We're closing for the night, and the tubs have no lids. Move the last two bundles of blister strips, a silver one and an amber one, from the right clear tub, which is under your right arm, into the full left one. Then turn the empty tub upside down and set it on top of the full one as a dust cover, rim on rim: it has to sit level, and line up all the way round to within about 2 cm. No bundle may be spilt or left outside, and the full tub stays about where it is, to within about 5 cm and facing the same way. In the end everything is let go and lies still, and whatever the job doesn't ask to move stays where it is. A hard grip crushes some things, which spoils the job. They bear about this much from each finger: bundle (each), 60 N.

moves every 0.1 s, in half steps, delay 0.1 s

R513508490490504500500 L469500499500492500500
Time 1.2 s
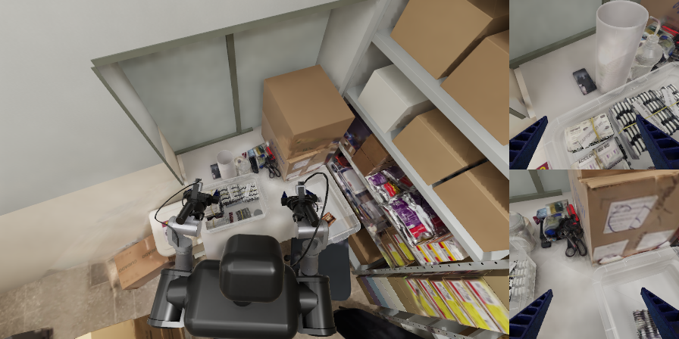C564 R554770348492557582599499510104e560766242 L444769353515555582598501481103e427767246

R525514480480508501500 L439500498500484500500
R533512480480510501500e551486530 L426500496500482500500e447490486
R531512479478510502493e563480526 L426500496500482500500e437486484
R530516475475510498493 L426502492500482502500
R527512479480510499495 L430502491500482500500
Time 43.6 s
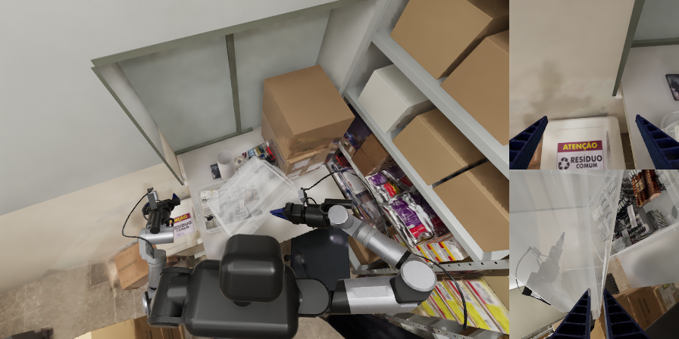C564 R519741312419550531545587479016e614679245 L390769342475555579595501530103e408761232

R457554487505512515490
R456552489507512517490
R450556494512516522490e518644487
R450558494512518524490e509666470
R453560498512522524490e496682450
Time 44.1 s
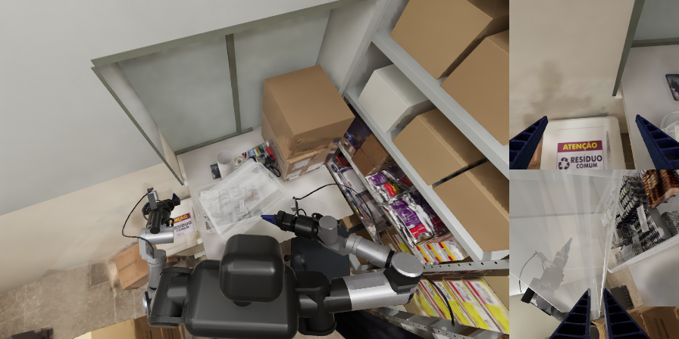C564 R509753310416537541533593484016e615696247 L390769342475555579595501530103e408761232

R458558501512522524490e476676437
R462552500509518521490
R462552502511516516490
R462554502511516516490
R464550500509514517490
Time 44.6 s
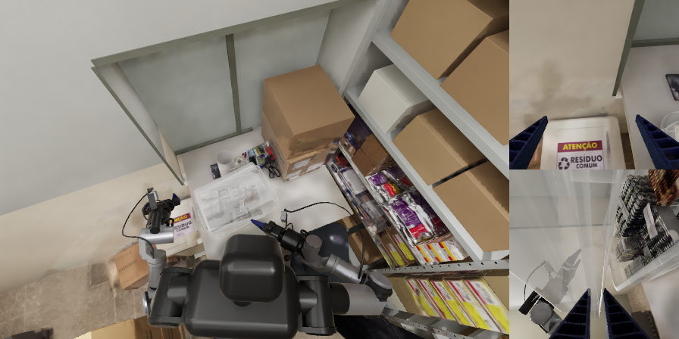C564 R498768310419516557514599492016e607734233 L390769342475555579595501530103e408761232

R480532501506510511490
R484526503505508507490
R482524503507508507490
R482524501506508509490
R488520502503508508490
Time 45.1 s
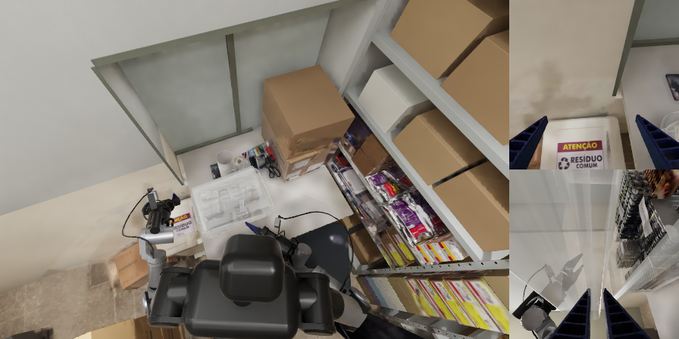C564 R492777309423506563505600497016e592751221 L390769342475555579595501530103e408761232

R490516502503506506490
R490510502503504504490
R492506503503504504490
R494504503503504504490e464514477
R494506503503504504490e464514477
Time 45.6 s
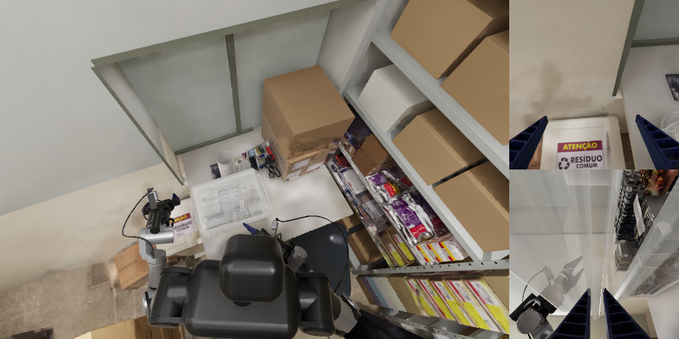C564 R489781309425501566501600500016e584756217 L390769342475555579595501530103e408761232

R496506503503506504490
R496506503503504504490
hold
R501496504
R500494502
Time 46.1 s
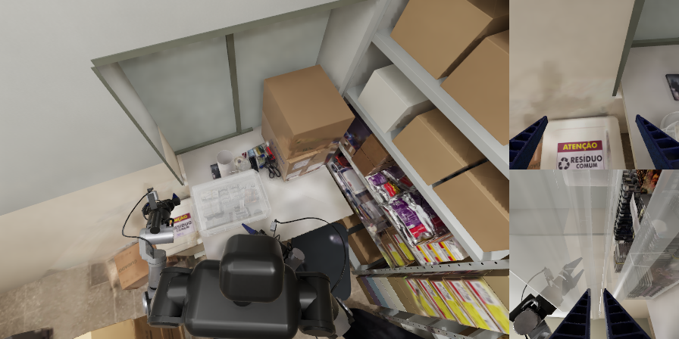C564 R488783309426499567500600501016e578758213 L390769342475555579595501530103e408761232

R500494502
R500492502
R500492502
R500494502
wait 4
R498514498491504497490
R495528497483506495490
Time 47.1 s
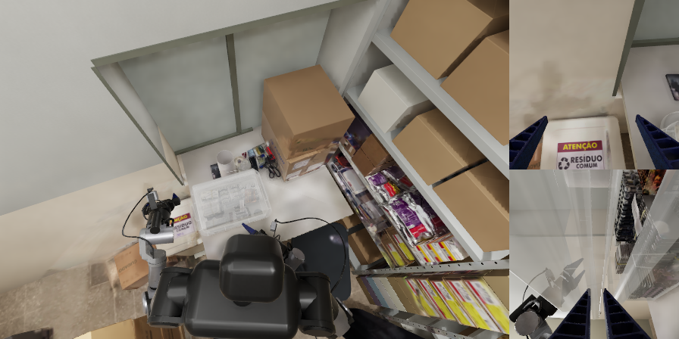C564 R488783310427500568500600500016e577758213 L390769342475555579595501530103e408761232

R495532493487502496490
R495526495495500497490
R498518498498500498519
R498512498500500498519
R500516498500500498533
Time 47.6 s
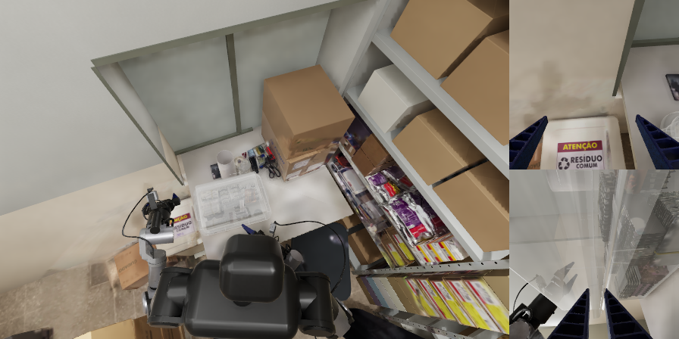C564 R487788309429506570501600493025e577758213 L390769342475555579595501530103e408761232

R502522498498500498519
R504528497498500498525
R504528497498500498516e480506491
R503522506498502498509
R504514510
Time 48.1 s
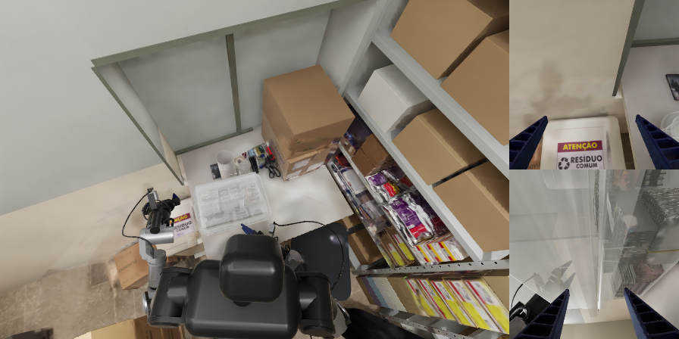C564 R487791309428505569501600494065e574759212 L390769342475555579595501530103e408761232

R500510510
R499510508
R499510508
R500510510
R498510511
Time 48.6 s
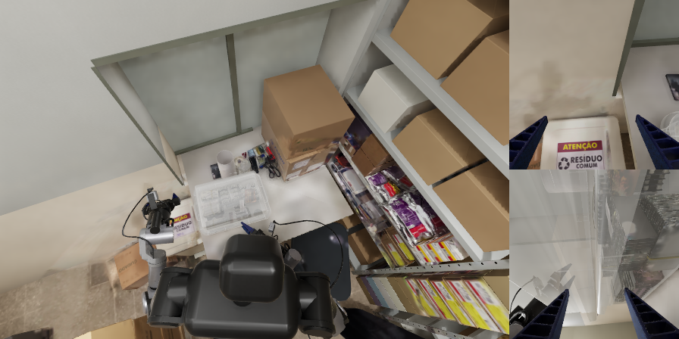C564 R487791311429505570501600494066e573760213 L390769342475555579595501530103e408761232

R499510504
R500510500
R500510500
R500510500
R502510500
R502506498
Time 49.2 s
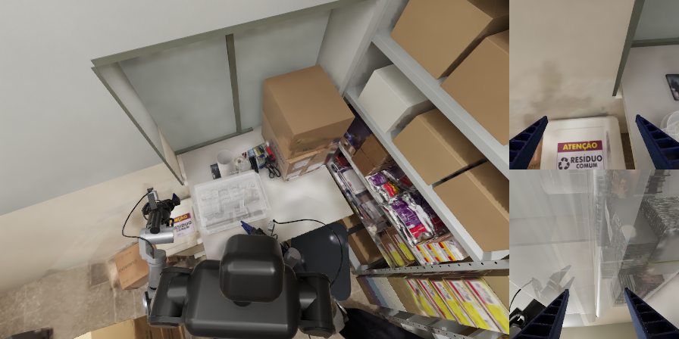C564 R486792312429506570501600493066e573760214 L390769342475555579595501530103e408761232

hold
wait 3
R519500481
R533498466
R537496468
R522494484
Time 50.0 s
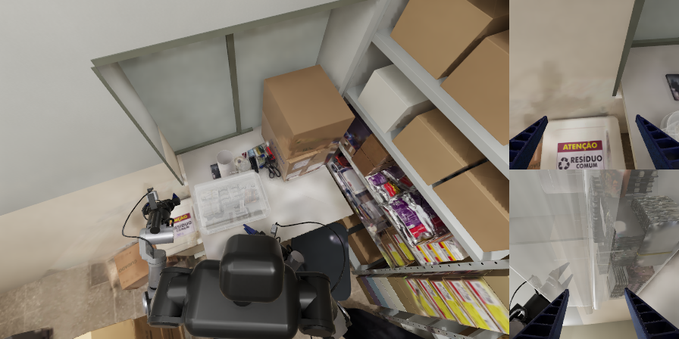C564 R490792308429507570502600493066e575758211 L390769342475555579595501530103e408761232

R518496487
R518494485
R520496485
R516494487
R513496490
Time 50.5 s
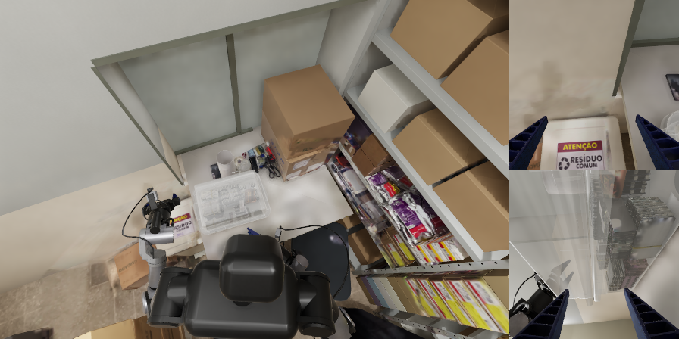C564 R495792304429507570502600492066e577755206 L390769342475555579595501530103e408761232

R511496492
R511494494
R511494494
R511496492
R507496495
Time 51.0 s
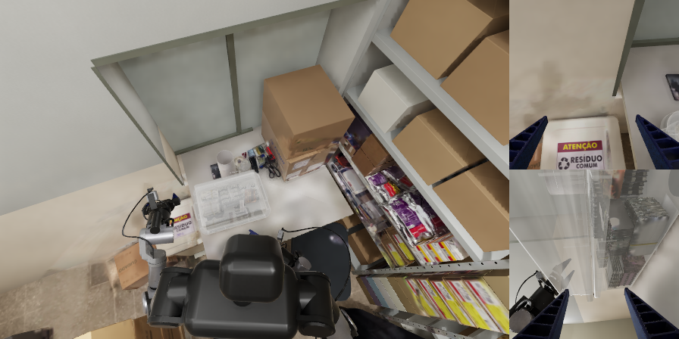C564 R497792301429507570502600492066e578754204 L390769342475555579595501530103e408761232

R504496499
R502496502
R502496502
R502496502
hold
hold
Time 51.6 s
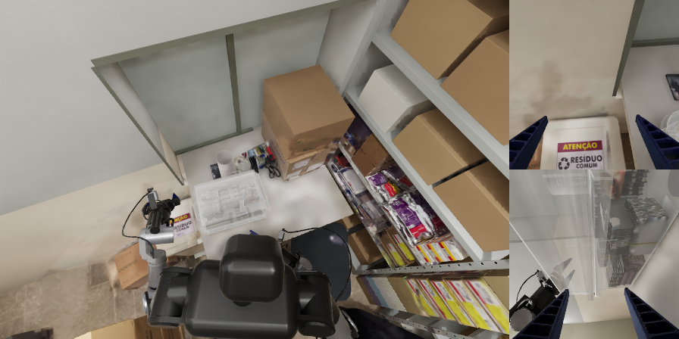C564 R498791301429506570502600493066e578753203 L390769342475555579595501530103e408761232

hold
hold
hold
hold
hold
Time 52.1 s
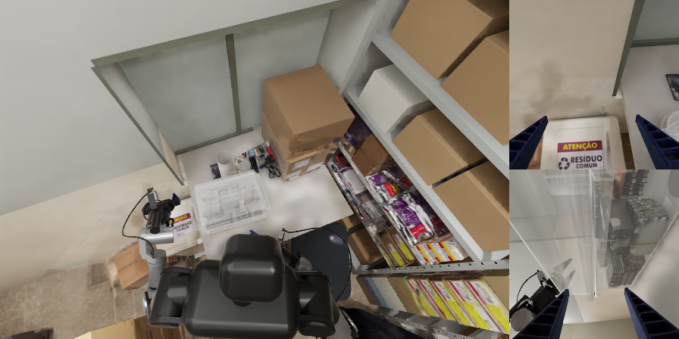C564 R498791301429506570502600493066e578753203 L390769342475555579595501530103e408761232

hold
hold
hold
hold
hold
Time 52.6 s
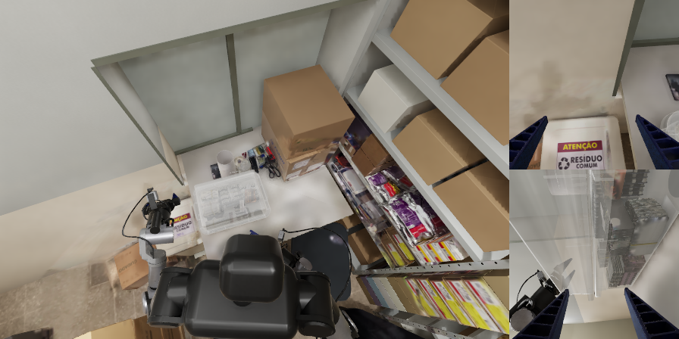C564 R498791301429506570502600493066e578753203 L390769342475555579595501530103e408761232

done
